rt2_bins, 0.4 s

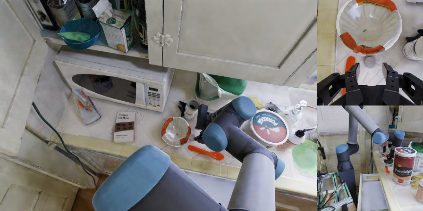R 407 -245 62, 15 31 -94, 90 -44 0, 44. Camera 145 3 883, 46 -13 -88, -26 -97 0

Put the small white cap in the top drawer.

0 130 134 113 128 128 128 122
